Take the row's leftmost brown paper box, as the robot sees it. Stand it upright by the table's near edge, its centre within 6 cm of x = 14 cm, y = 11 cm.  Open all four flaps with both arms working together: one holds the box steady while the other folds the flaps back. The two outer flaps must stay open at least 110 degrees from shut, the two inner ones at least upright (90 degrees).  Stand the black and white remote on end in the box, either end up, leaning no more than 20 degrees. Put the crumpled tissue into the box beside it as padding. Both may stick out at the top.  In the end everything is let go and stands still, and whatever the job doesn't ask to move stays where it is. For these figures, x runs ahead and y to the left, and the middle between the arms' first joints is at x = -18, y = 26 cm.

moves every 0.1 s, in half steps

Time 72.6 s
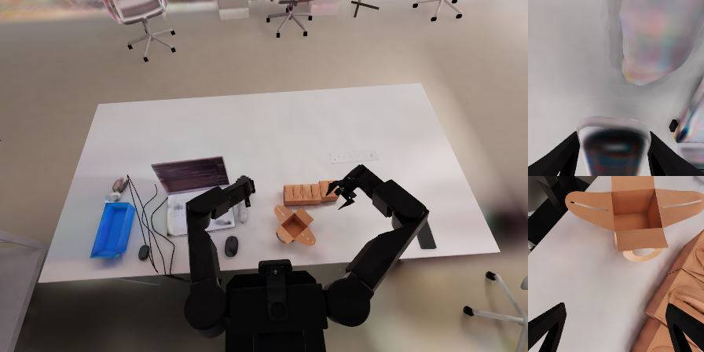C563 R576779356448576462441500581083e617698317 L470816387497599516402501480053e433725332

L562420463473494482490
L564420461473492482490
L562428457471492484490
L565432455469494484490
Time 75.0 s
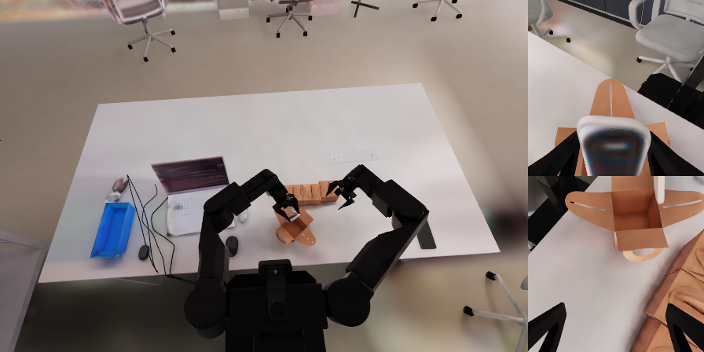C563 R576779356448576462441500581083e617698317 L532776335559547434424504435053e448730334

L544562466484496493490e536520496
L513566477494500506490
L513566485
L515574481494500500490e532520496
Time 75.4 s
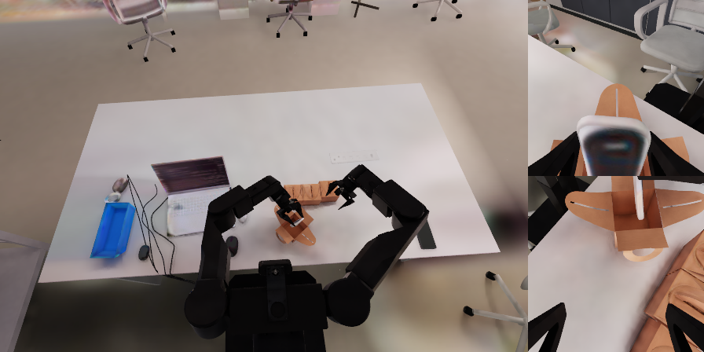C563 R576779356448576462441500581083e617698317 L536783333561543433425503434053e451732333

L513572475492500502490e536514496
L507564478496502506490
L509550484
L511552483
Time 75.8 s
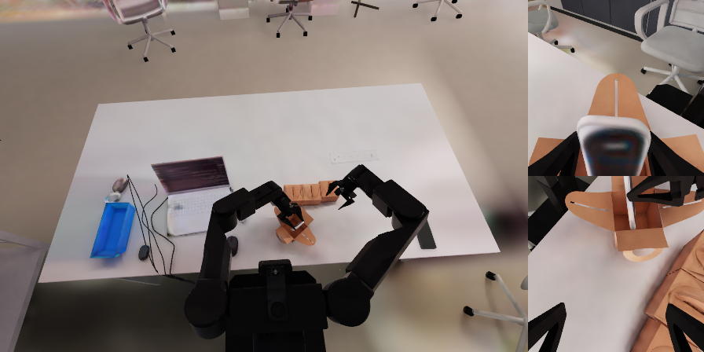C563 R576779356448576462441500581083e617698317 L537793332561541432425502434053e455734333

L511546479
L507534482
L507530486
L509530486
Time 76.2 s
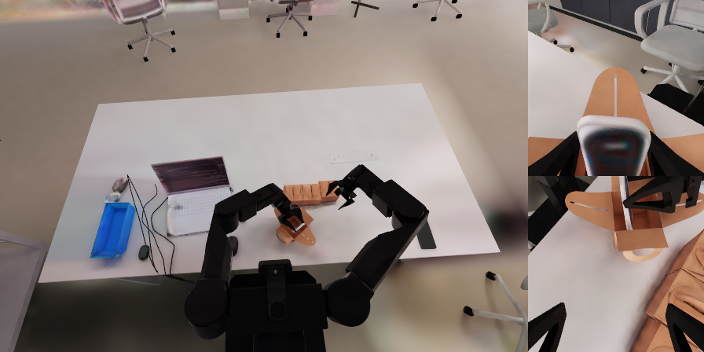C563 R576779356448576462441500581083e617698317 L538796331561541432425502434053e457736332

L509534482
L509534480e524510495
L509534482e524508495
L507526486
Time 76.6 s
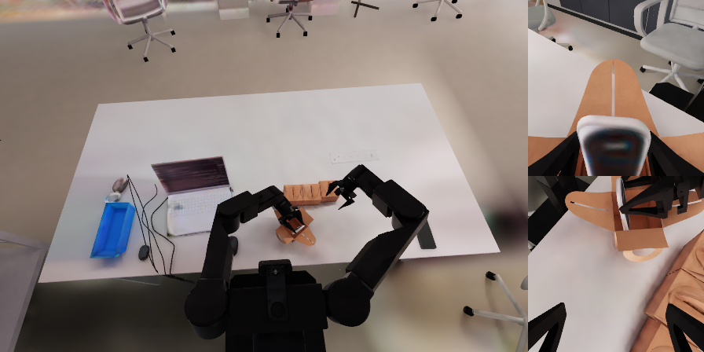C563 R576779356448576462441500581083e617698317 L538800330561541432425501434053e459736332

L507516490
L505514488
L505514488
L505514488
L505514488
L507512488
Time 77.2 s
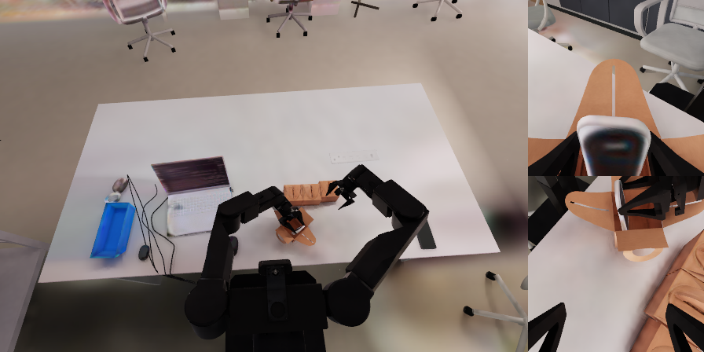C563 R576779356448576462441500581083e617698317 L539801329561541432425501434053e460737332

L504508492
hold
hold
hold
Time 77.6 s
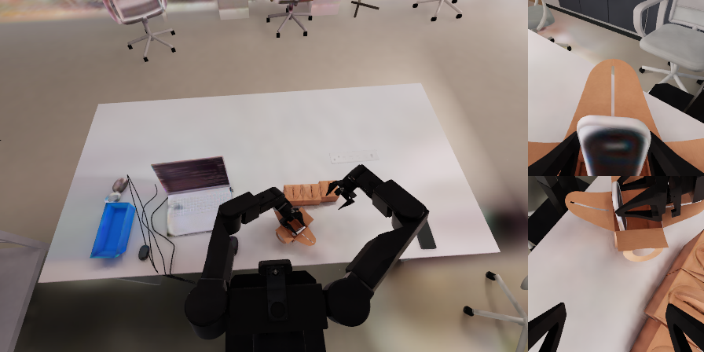C563 R576779356448576462441500581083e617698317 L539802328560540431425501434053e461737332

hold
hold
L500500500500500500521
L500500500498500500521
L500500500498500500515
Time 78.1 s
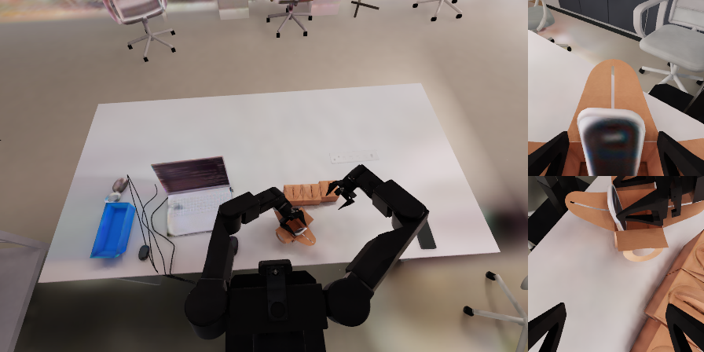C563 R576779356448576462441500581083e617698317 L539802328561540431425501434071e461737332

hold
hold
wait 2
L483480519
L466460538
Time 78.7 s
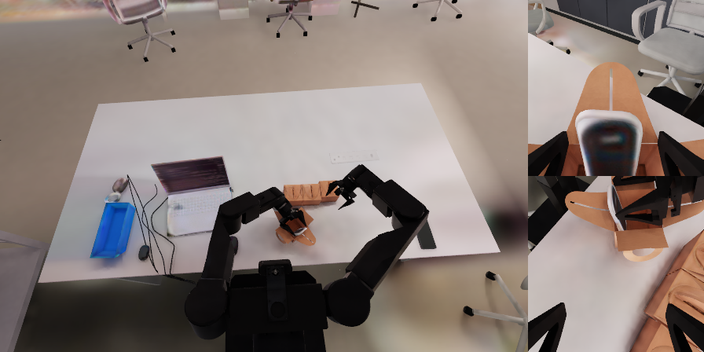C563 R576779356448576462441500581083e617698317 L539801328560538430424500435072e461737332

L447456555512502505507
L434454565522504507507
L443466545514502505505
L444480527520506507500
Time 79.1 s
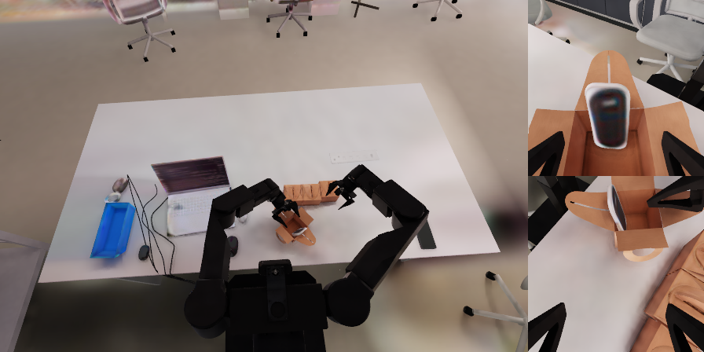C563 R576779356448576462441500581083e617698317 L529795337557547433423502437079e455728334

L439486517529514512500
L427478520533516512500
L424476528535514512500
L427480520533516512500
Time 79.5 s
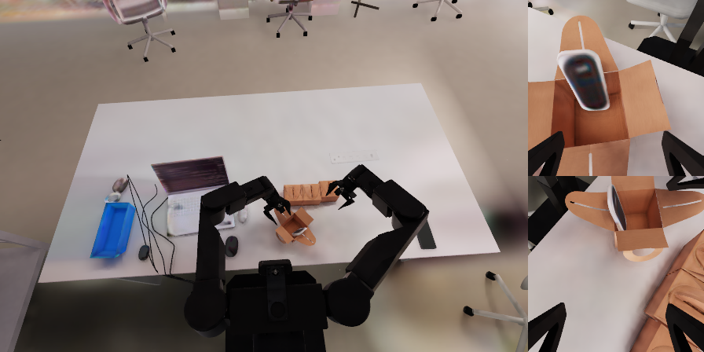C563 R576779356448576462441500581083e617698317 L517795340545567440416508446079e446721335

L431482516533516512500
L431484516533516512500
L429484518533516512500
L429488516533516512500
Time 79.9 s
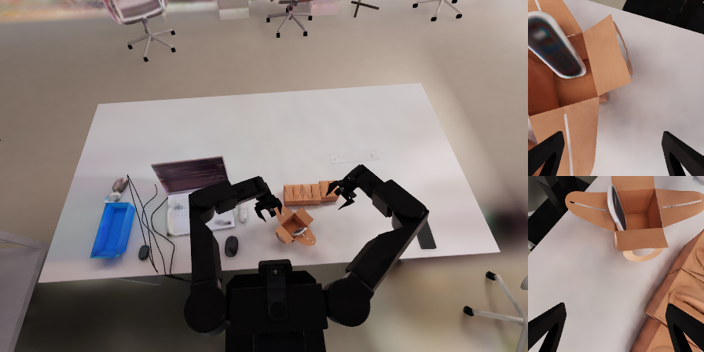C563 R576779356448576462441500581083e617698317 L504795344532583454410511458079e437714335

L431490516531516512500
L429496514531516512500
L431500516533516512500
L429502512531514512500
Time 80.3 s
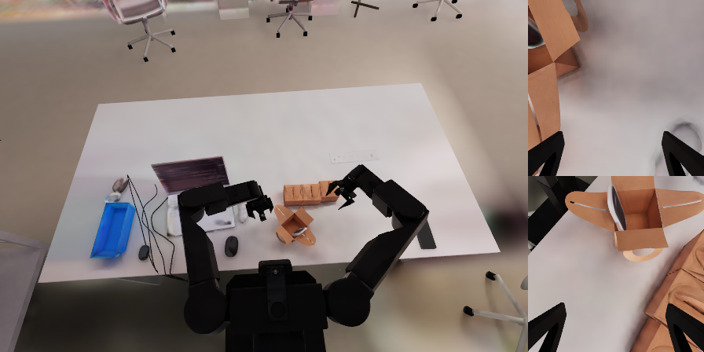C563 R576779356448576462441500581083e617698317 L491797347519594473405511471079e429710333

L431506512531514512500
L431508512531516512500
L431510512531516512500
L456500504518508507500
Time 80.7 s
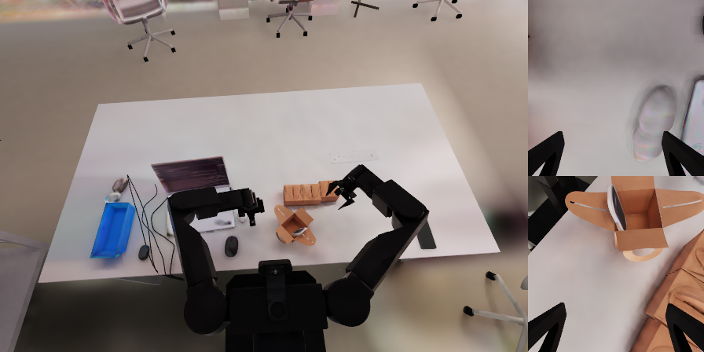C563 R576779356448576462441500581083e617698317 L479802350509599493402507483079e422709330

L462498502514506507500
L461500512520508507500
L454502507520508507500
L466498504512504505500
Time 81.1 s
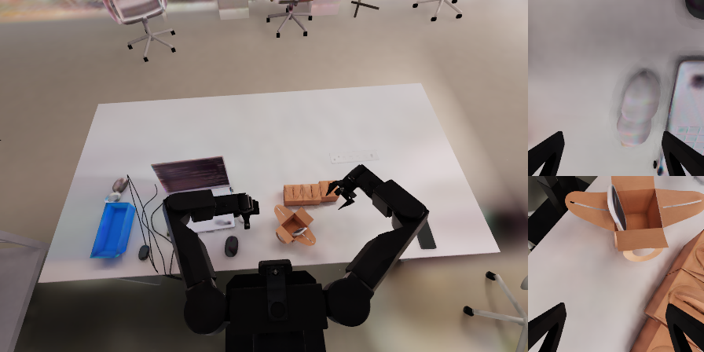C563 R576779356448576462441500581083e617698317 L473804352503600504401504488079e419709329

L474498501508504502500
L478498505510504503500
L472498502508502502500
L474498503508502502500
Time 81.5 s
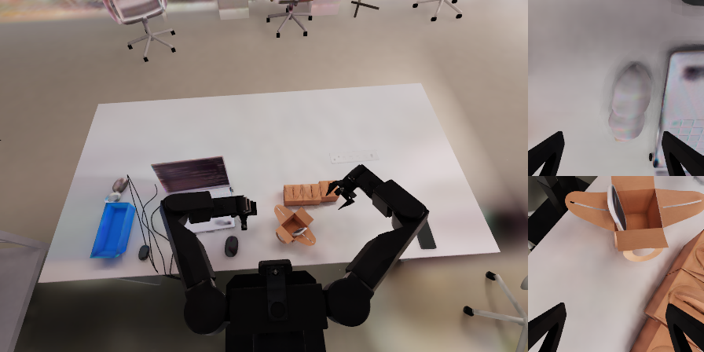C563 R576779356448576462441500581083e617698317 L470805353502599511400502491079e417709328

L476498501508502502500
L478498501508504502500
L476500501508502502500
L478500501506502502500e477510489
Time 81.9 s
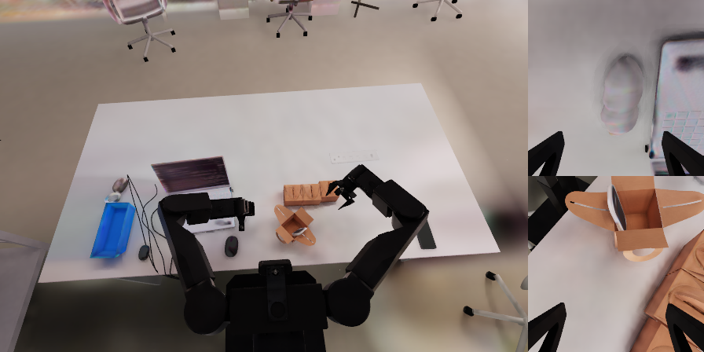C563 R576779356448576462441500581083e617698317 L467805355499598517400500495079e416709327

L484498497e480510491
L495502488
L498494494
L498494496
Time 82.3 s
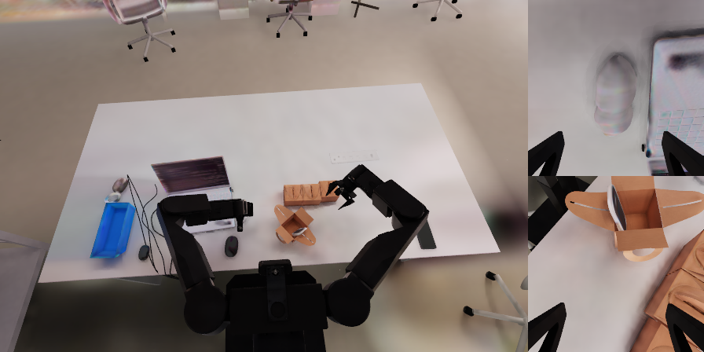C563 R576779356448576462441500581083e617698317 L465806354499598518400499496079e414710327

L498494496
L496494498
L496496500
hold
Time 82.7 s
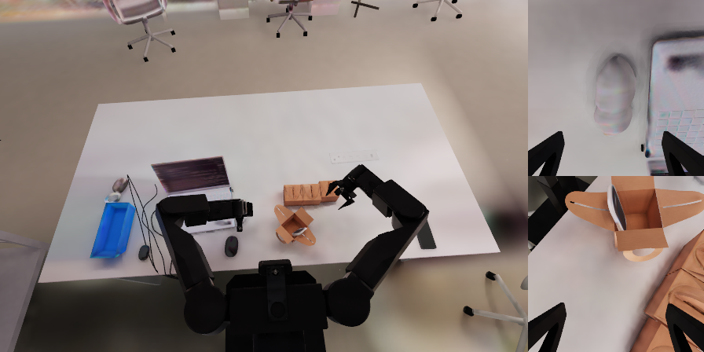C563 R576779356448576462441500581083e617698317 L465806354499598517400500495079e414711326

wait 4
L502530498
L504560498
L502582496
L500576500
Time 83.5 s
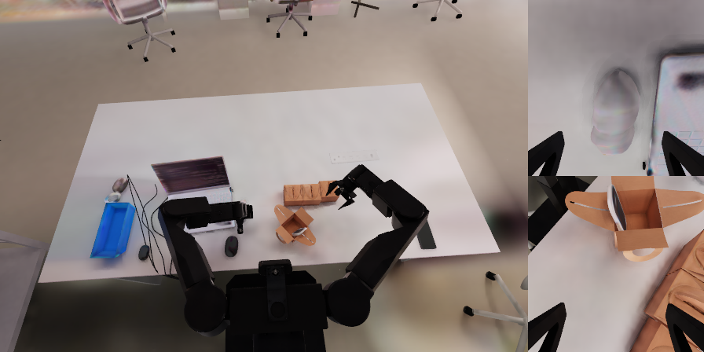C563 R576779356448576462441500581083e617698317 L465815353501599517400502493079e414717326

L504550502
L504540502
L502540504e510538499
L502534500e508536498
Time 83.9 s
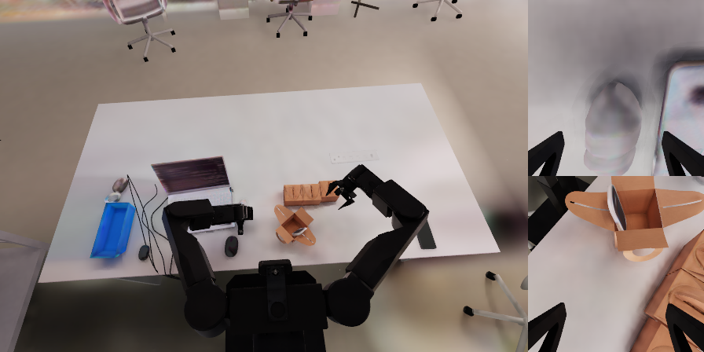C563 R576779356448576462441500581083e617698317 L464822353500599517400501494079e416722326

L506522494
L506504506
L499502510502498502492
L496502508502494502492
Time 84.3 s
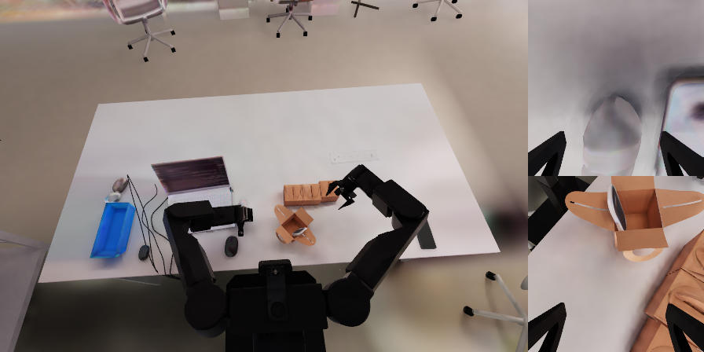C563 R576779356448576462441500581083e617698317 L464823353499599516400500493074e415724326

L496510508502496500485
L498520502500498500487
L496526498500500502492
L496526500
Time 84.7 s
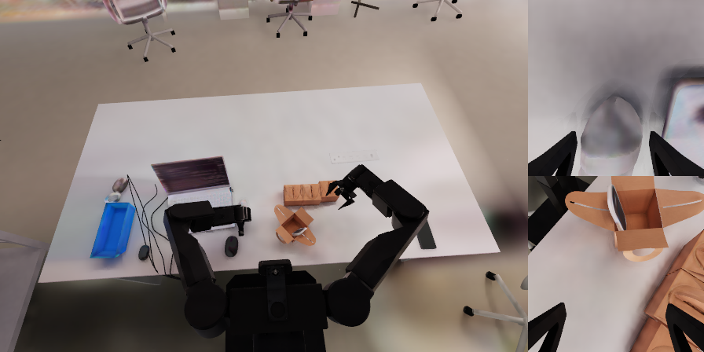C563 R576779356448576462441500581083e617698317 L464825353500599516400501492058e415725325

L496524502
L494524502
L496520500
L496516500
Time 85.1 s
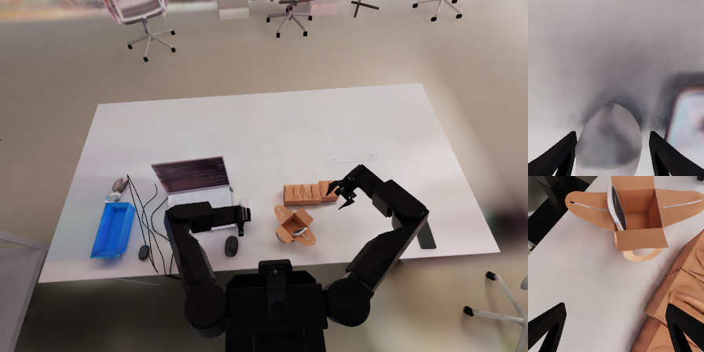C563 R576779356448576462441500581083e617698317 L464827353500599516400502491058e415727325

L498512502
L498512502
L498510500e502514498
L498510500e502514498
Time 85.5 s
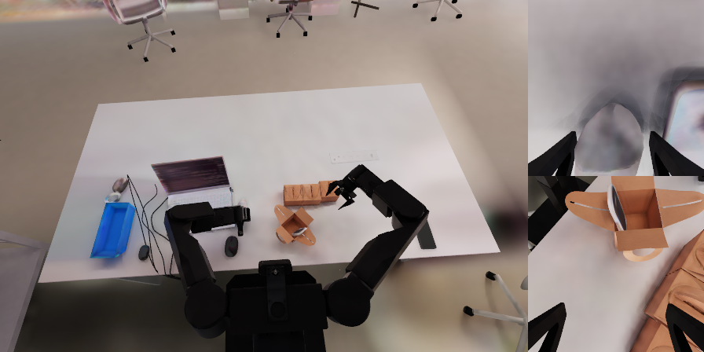C563 R576779356448576462441500581083e617698317 L463828353499599517400500492058e415727325

L502510494
L504500502
L502500504
L504500504502500500495
L502500504500500500495
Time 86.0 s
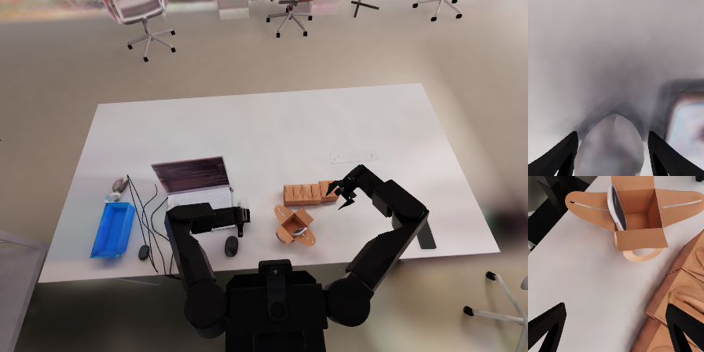C563 R576779356448576462441500581083e617698317 L463828353499599517400500492055e415728325

L504500502500500500492
L502500502500500500492
L504500500500500500492
L502500502502500500492
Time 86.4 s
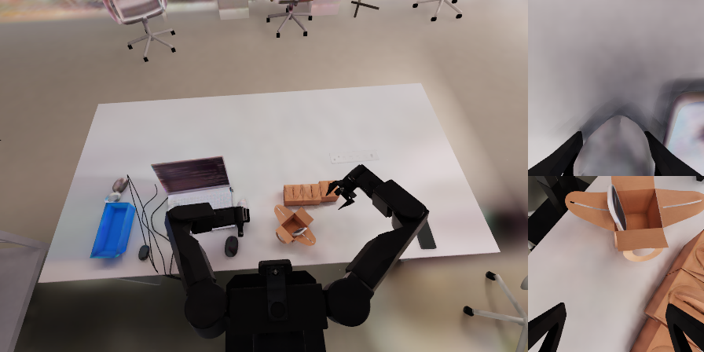C563 R576779356448576462441500581083e617698317 L463828353499599516400500491049e415729325

L502500500500500500495
L502500500500500500495
L502480500500500500506
L504458498
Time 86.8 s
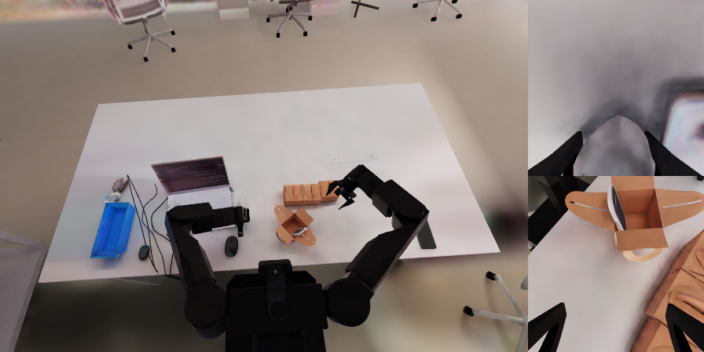C563 R576779356448576462441500581083e617698317 L463828353497599516400499491049e415728325

L508442498
L510430503
L504428506
L496432502
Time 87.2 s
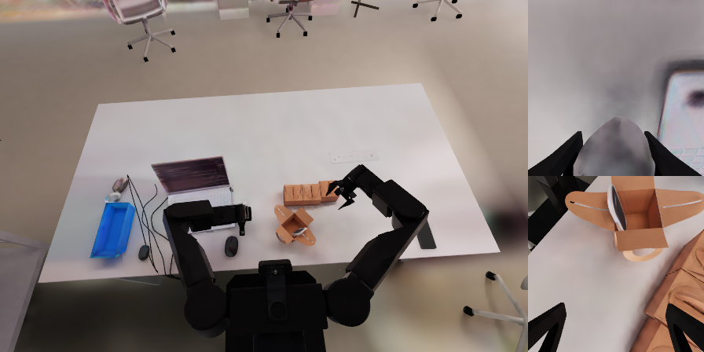C563 R576779356448576462441500581083e617698317 L466818352498599516400499492049e415723326

L494454502
L494472504
L492486500
L492486500
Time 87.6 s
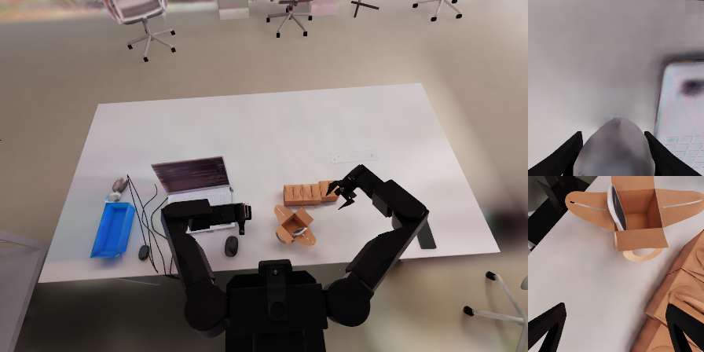C563 R576779356448576462441500581083e617698317 L466815352499599517400500492049e414721325

L492486500
L490486501
L492488506
L496494504
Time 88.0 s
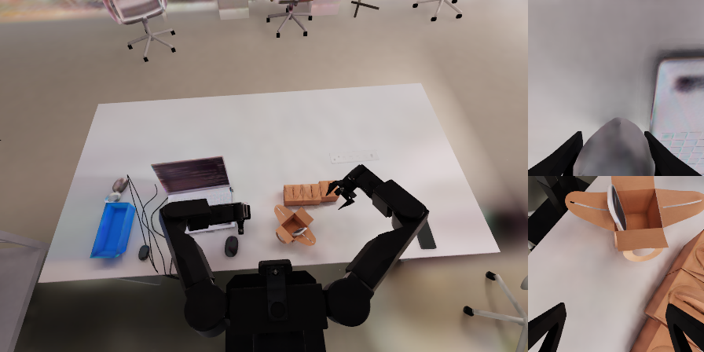C563 R576779356448576462441500581083e617698317 L465813352498599517400500492049e413720325

hold
hold
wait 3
L516476495488494493500
L535454490477486487500
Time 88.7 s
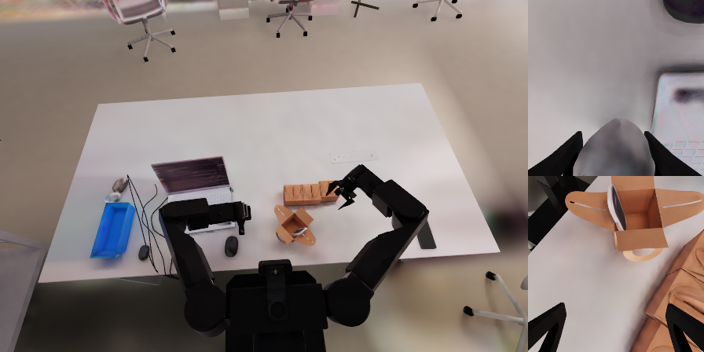C563 R576779356448576462441500581083e617698317 L467811349501600508401502488049e413719325

L546438507479484485500
L550440507477484485500
L548446505477484487500
L554446505477486487500
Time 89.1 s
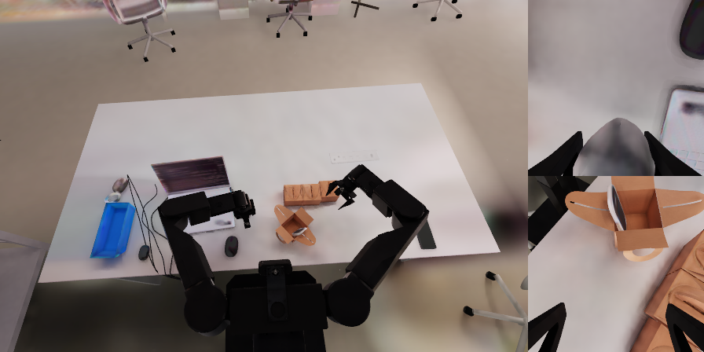C563 R576779356448576462441500581083e617698317 L475799347513599488404509474049e413714326

L552444505477484485500
L550446507477482485500
L550448505475484485500
L554452503475484487500e531482516
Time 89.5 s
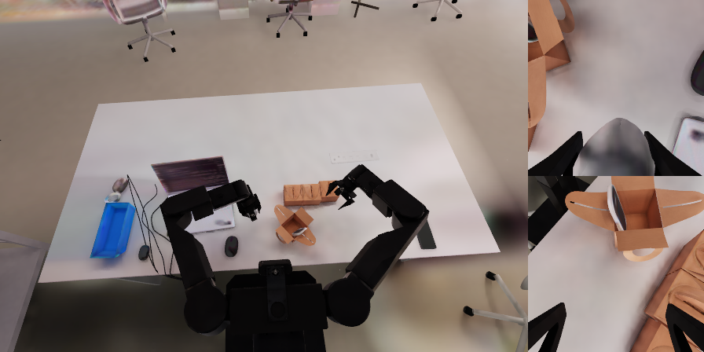C563 R576779356448576462441500581083e617698317 L483789345524593473408513462049e415712327

L558458503475482487500
L556464507479484489500
L560474499473482486500
L564482496473482484500e537508514
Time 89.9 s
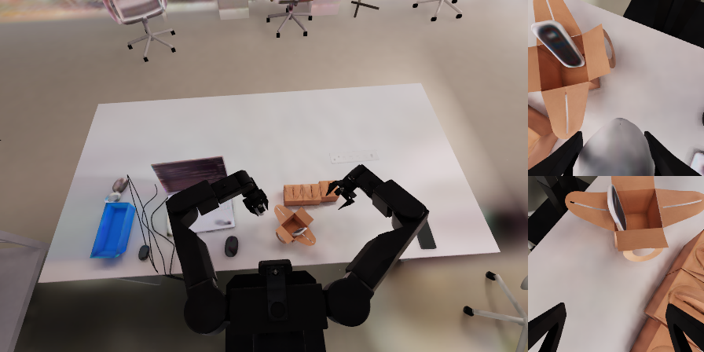C563 R576779356448576462441500581083e617698317 L496777344541581458416515447048e421710330

L569498490471482484500e541514516
L558510493472484490500
L565512490469482488500
L569520484469482488500
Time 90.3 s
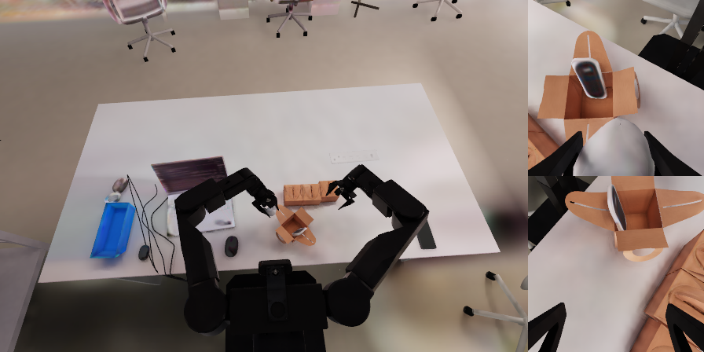C563 R576779356448576462441500581083e617698317 L508775341554566448425511435048e427714332

L573518484469484486500e549528513
L571516488471484486500e551520513
L565526486472486494500
L571518488470484490500
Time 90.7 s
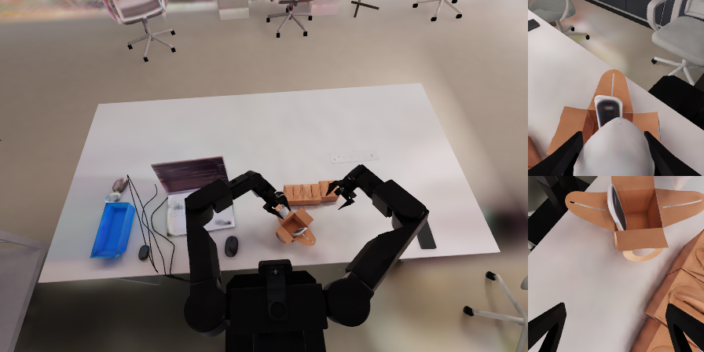C563 R576779356448576462441500581083e617698317 L523773339568547444434505425048e435718334

L565532482480490495500
L555540481490496499500
L541546484494500502500
L531562488
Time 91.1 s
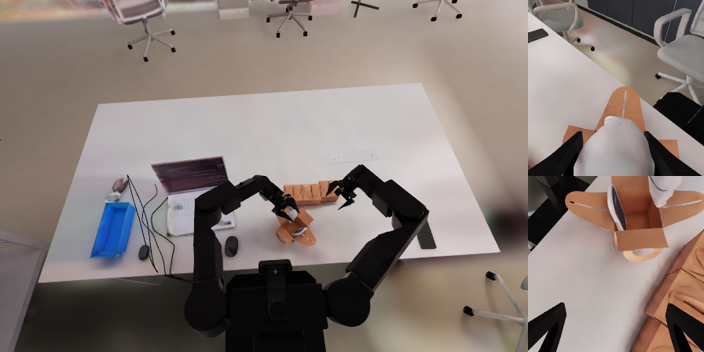C563 R576779356448576462441500581083e617698317 L532777337571542443437502423048e442723334

L517580489
L507582490
L504580492
L504572492
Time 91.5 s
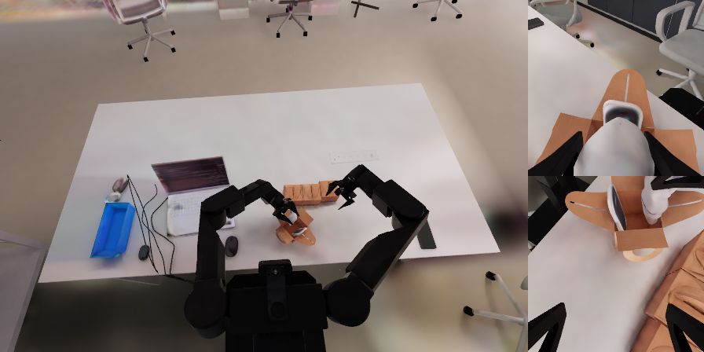C563 R576779356448576462441500581083e617698317 L533789337571542443437502422048e445730333

L507564490
L507544490
L507540488
L507540488
